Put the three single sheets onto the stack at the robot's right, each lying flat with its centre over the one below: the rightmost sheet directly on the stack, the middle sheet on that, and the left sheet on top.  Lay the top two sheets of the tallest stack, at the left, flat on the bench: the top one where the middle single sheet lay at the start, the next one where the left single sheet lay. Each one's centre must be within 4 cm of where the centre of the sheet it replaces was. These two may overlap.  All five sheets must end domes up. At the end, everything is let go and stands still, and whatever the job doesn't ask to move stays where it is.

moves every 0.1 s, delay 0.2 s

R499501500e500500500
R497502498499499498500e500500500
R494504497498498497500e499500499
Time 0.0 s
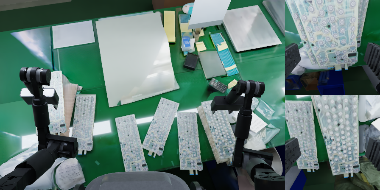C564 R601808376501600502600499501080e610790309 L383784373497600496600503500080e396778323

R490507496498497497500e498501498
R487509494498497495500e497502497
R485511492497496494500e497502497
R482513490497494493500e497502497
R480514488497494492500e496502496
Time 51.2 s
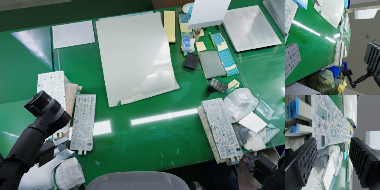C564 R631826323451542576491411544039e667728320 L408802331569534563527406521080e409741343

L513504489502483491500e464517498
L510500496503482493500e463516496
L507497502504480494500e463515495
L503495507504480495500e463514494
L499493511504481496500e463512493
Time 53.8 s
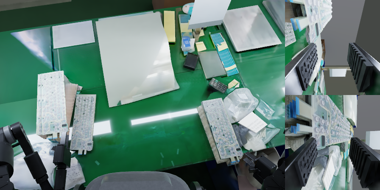C564 R631826323451542576491411544039e667728320 L405799344498500600501400500037e361759332

L499513504
L498509508502500500492
L496504511503500500492
L495502513
L495503513502500500500
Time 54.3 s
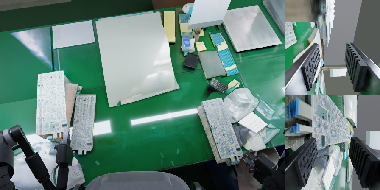C564 R631826323451542576491411544039e667728320 L404805347498496600502400496030e360761330

L496501509
L498500508501500500495
L500499510501500500495
L500498510
L500499507
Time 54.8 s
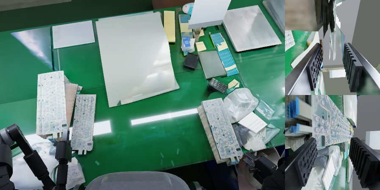C564 R631826323451542576491411544039e667728320 L403806353498493600502400493024e358760331

L499499503500500500476
L500500500500500500476
L500500500500500500491
L500500500500500500491
L500500500500500500491
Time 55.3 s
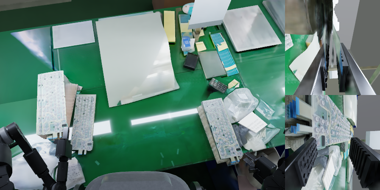C564 R631826323451542576491411544039e667728320 L402806355498493600502400493009e358758332

L500495500
L500490500
L500487501501500500491
L500486501502500500491
L500486500502500501491
L500486500502500501491
L500491500
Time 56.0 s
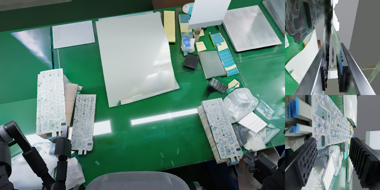C564 R631826323451542576491411544039e667728320 L403801355498492600502400492009e358756333

L500497500
hold
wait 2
L512504495499502501491e510505501
L542513481497508503491e535517502
L574519463495514504491e562528501
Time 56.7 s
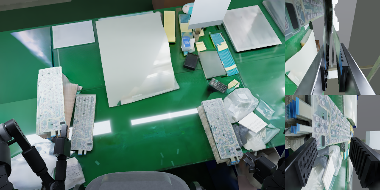C564 R631826323451542576491411544039e667728320 L403798355499490600503401490009e361755334

L589518451495518504491e577531497
L583511451497518503491e573525493
L557504465499512502491e550515493
L524501484500505500491e522507496
L506500496
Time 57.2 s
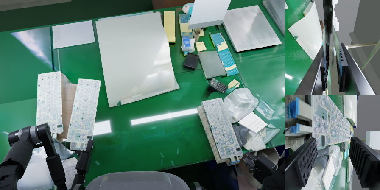C564 R631826323451542576491411544039e667728320 L438804336524497597509401494009e387765334

hold
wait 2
L512512493497503500491e508505496
L541541477491510500491e530516486
L570567457486515499491e553525474
L585573444484516498491e564527464
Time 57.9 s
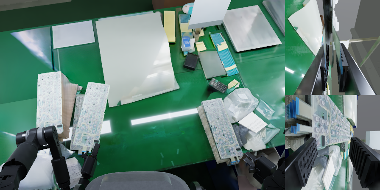C564 R631826323451542576491411544039e667728320 L449813330532503595510400500009e398770329

L580561445485514497491e560521464
L555536462490509497491e541511474
L524511483496503498491e517504489
L506500496
hold
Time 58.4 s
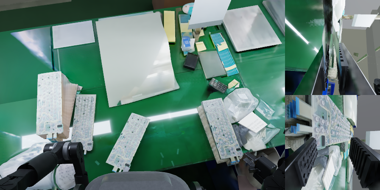C564 R631826323451542576491411544039e667728320 L480839310551521584508402519009e420778318

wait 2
L500506500
L500512500
L500510500
L500506499497500502514e489503501
L500505499494500503513e487500506
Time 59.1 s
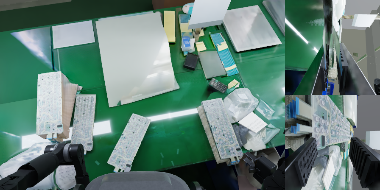C564 R631826323451542576491411544039e667728320 L481841310551520584507402519009e420779317

L497510501490499504519
L499513502488500505513
L500510502491500504500
L500509504490500505512
L501511504486500507512e486488517
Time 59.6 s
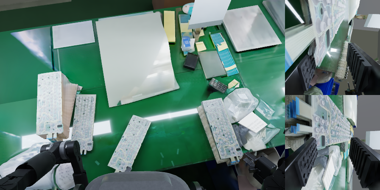C564 R631826323451542576491411544039e667728320 L481847309549536579513407534035e416778320

L500508504486500506510e483487518
L498508502486499506507
L496504497492499504500
L495499493
L495501490
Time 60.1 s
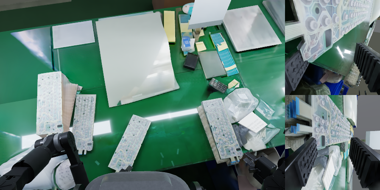C564 R631826323451542576491411544039e667728320 L481852309544559568523420555054e411772327

L496501490
L497500490
L497501491
L497501492e493507495
L498500495e493506496
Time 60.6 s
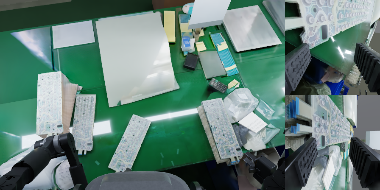C564 R631826323451542576491411544039e667728320 L479852305543560567523420556054e410774326

L497495497499500500495
L498489498499500500495
L499487499
L500486499499500501500
L500491499
